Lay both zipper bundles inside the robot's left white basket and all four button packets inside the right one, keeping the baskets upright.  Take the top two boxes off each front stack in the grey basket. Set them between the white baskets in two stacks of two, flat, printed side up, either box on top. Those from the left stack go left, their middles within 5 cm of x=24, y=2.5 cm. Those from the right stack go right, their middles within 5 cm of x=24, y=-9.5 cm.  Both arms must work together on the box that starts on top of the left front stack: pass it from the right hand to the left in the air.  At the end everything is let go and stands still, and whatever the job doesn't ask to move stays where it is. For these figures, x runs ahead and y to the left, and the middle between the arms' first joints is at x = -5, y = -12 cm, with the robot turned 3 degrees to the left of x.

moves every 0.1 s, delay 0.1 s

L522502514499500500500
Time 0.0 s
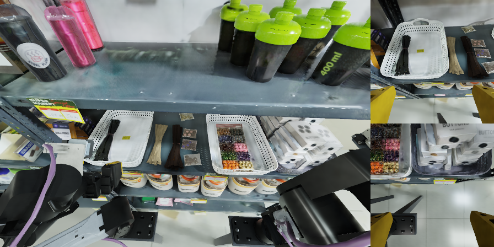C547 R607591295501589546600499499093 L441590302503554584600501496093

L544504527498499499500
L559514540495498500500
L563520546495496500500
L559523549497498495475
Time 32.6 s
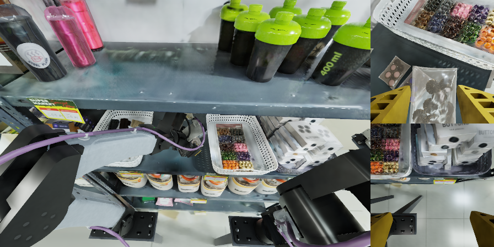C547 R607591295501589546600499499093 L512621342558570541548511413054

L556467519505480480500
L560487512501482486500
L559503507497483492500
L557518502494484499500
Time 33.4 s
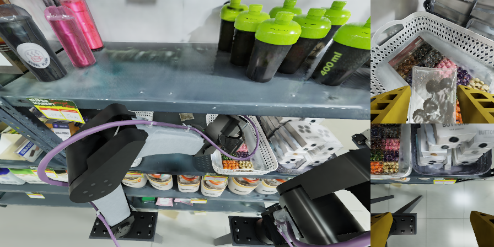C547 R607591295501589546600499499093 L552617342560562551564502423054

L522558494486498514500
L507553497489497512500
L500550496491497511500
L495539493493498509514
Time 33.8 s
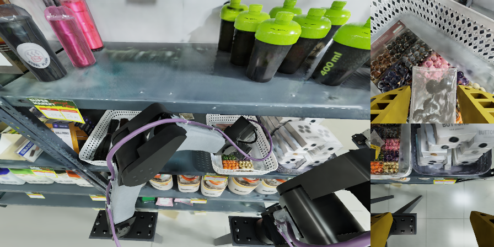C547 R607591295501589546600499499093 L561630342553572544563500423054

L495530493495498507514
L496521494496498505509
L497518495497498504500
L497518495497498504500
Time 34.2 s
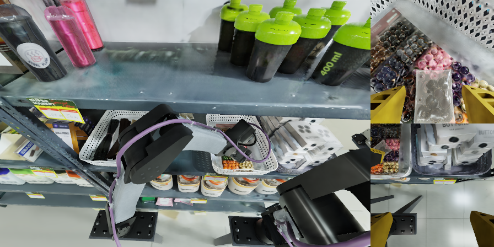C547 R607591295501589546600499499093 L560634341551575542563501423067

L497518495497498504500
L497509495498498502500
L497497495499498500500
L498485497501499498500
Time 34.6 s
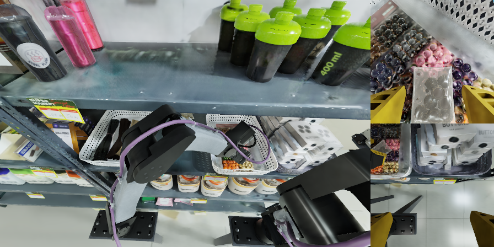C547 R607591295501589546600499499093 L560637341549577541564500423067

L498479499502499497500
L498479499502499497500
L498479499503499497500
L499479500503499497500
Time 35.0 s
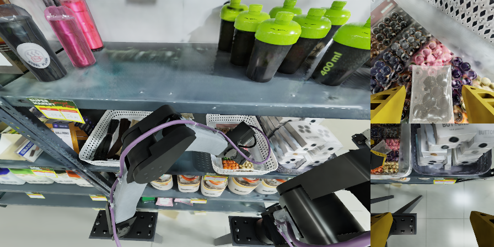C547 R607591295501589546600499499093 L560637340549577541564500424067

L499478500503499497500
L499478500503499497500
L499478500503499497500
L499481500503499497500
L499489501
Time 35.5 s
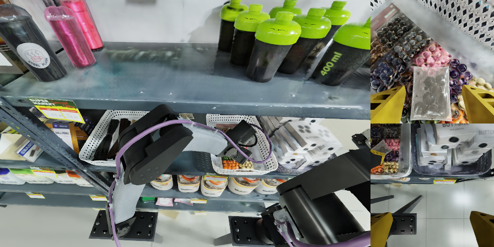C547 R607591295501589546600499499093 L560633340550576542565499424067

L497500500
L497507499
L497508499
L497508499
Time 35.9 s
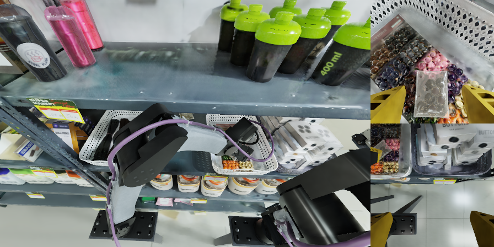C547 R607591295501589546600499499093 L561630341551574544565499424067

L498507499
L499505499
L500504500
L500504500
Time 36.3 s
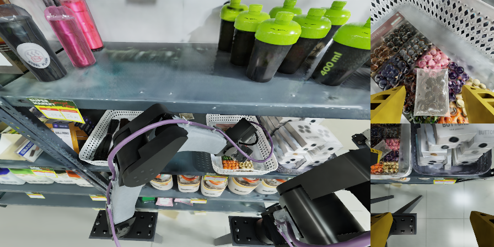C547 R607591295501589546600499499093 L560631340551575543565500424067

L500504500
L500503500
L491487512508492497500
L482471523517483494500
L466462527516479491500
L458447527514477486500
L449446529509477482526
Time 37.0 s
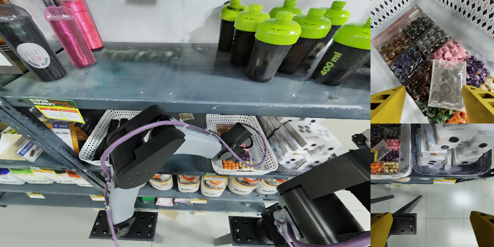C547 R607591295501589546600499499093 L552631342543572554574507433067

L439454532504475481526
L431471533499474482514
L429484528496474484500
L430494523496476487500
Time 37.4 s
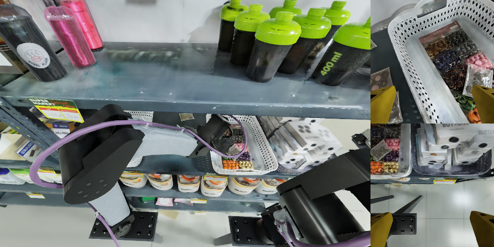C547 R607591295501589546600499499093 L531622350537565566588497453092

L432501520496478489500
L446513515497483495500
L460524511497488501500
L484527505497495504500
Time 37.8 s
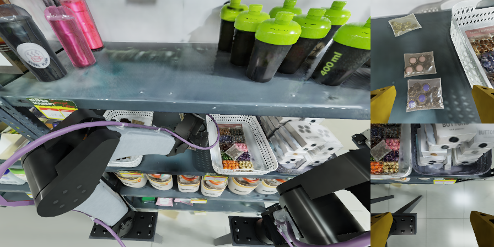C547 R607591295501589546600499499093 L508627355523569569597492476092

L498530503496499506500
L501523503498500505500
L501511505
L502498507
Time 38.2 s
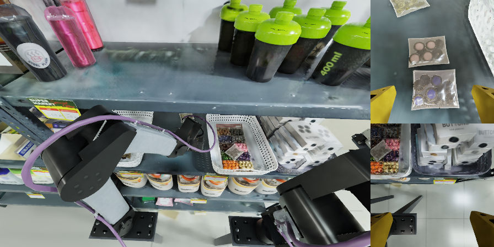C547 R607591295501589546600499499093 L506637354517574565598496478092

L503496507
L502496506
L502497505
L502498504
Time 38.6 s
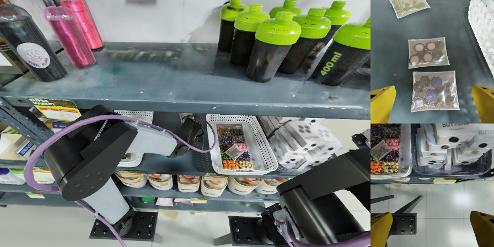C547 R607591295501589546600499499093 L506636355518573566598496478092

L502498504
L501499503
L502499502
L502498502
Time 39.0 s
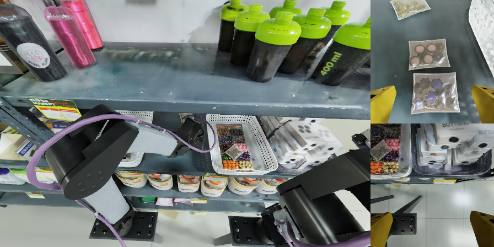C547 R607591295501589546600499499093 L506636356517573566598496479092

L502498502
L502497502
L502497502
L502497501
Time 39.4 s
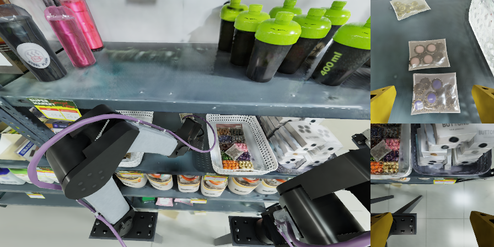C547 R607591295501589546600499499093 L506636356517573567598497479092

L501499501
L500500500
hold
L501505499498499501500
L503511498496499502500
L502519497494499504500
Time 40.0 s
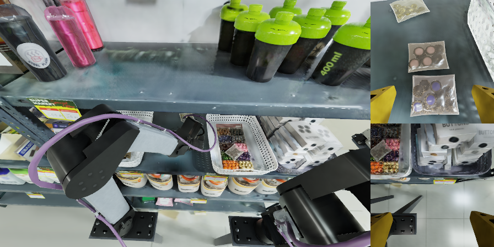C547 R607591295501589546600499499093 L507636356517572567598497478092

L499526495493499505500
L496527494492498506500
L495525494493498505500
L496516495495498503500
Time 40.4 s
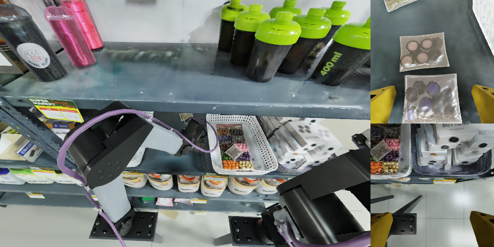C547 R607591295501589546600499499093 L508642357514576563597500478092

L496509495496498502500
L495508494496498502494
L495508494496498502494
L494508494496498502488
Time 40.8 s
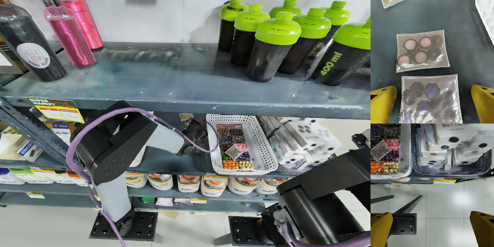C547 R607591295501589546600499499093 L508643357514577563598501478089

L494508494496498502488
L494508494496498502488
L494508494497499502488
L494507494497499502488
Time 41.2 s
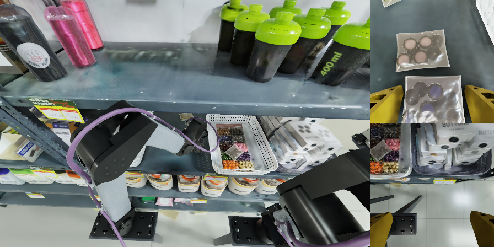C547 R607591295501589546600499499093 L508644357513577563598500479072

L495507494497500502488
L495507494497500502488
L495507495497500502494
L495507495498500502494
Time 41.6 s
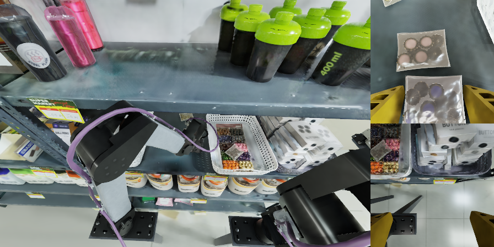C547 R607591295501589546600499499093 L508644357513577563598500479069

L496493496500500499494
L496480496503500497504
L496472496505500495500
L497465497507500494500
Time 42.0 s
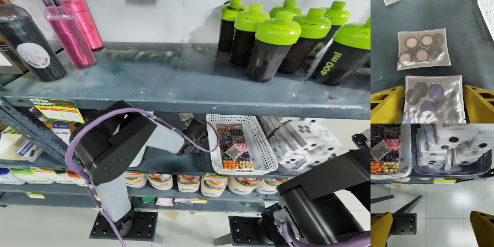C547 R607591295501589546600499499093 L507643356512578562598501480069

L502466503508500493500
L507468509509500492500
L508472510509500492500
L508474510509500492500
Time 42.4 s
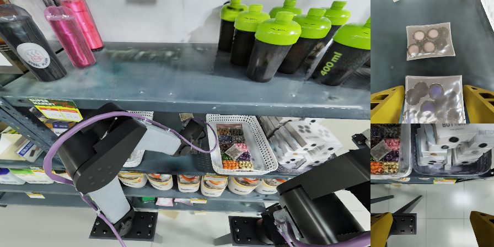C547 R607591295501589546600499499093 L505641353512578561598501480069

L509473510509500492500
L509473510509500492500
L509474511509500492500
L508480510507500494500
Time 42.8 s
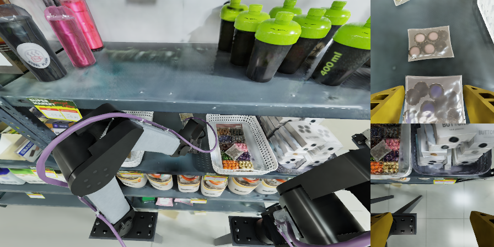C547 R607591295501589546600499499093 L505639354513577563598500480069

L506489507505500496500
L503496504
L502498502
hold
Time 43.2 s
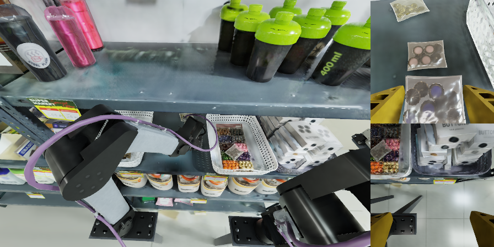C547 R607591295501589546600499499093 L507635356517573566598496480069

hold
hold
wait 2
L493485496501495503500
L487470493502490506500
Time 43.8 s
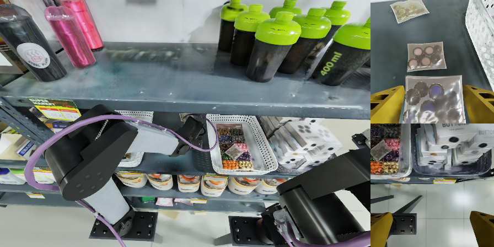C547 R607591295501589546600499499093 L507635356517572567598496480069

L505454490506491503500
L526444490509493499500
L547452487508498499500
L553466483505501502500
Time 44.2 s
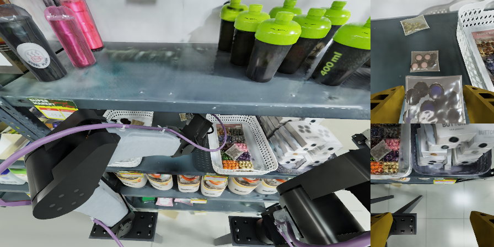C547 R607591295501589546600499499093 L512622352514567573599498484069

L555484479500504505500
L556503478496506507500
L557517475490506506500
L559521473487507503500
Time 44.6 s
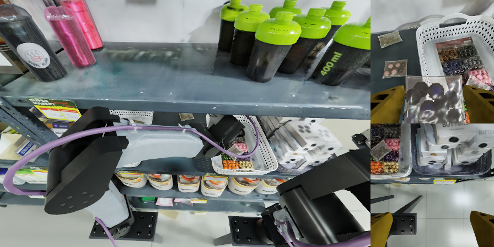C547 R607591295501589546600499499093 L533613345521563574597496476069

L560520472483506499500
L562521470480506496500
L561527465474507495500
L560533460470509496500
